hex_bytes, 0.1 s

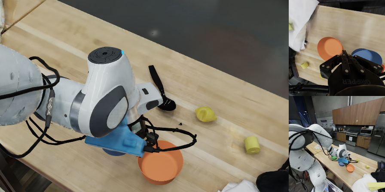R -13 834 464, 19 98 -10, -91 21 35, 2. Camera 897, 0 79 62, 100 0 0

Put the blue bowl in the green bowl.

80580280B800800800FEA
